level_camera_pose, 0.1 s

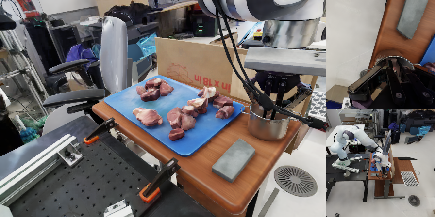R 223 293 387, -3 100 -2, -88 -2 47, 12. Camera 358, -6 54 84, 99 11 0
R556573347497600498412498547012

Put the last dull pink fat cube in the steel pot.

R559577348499600500412500547013
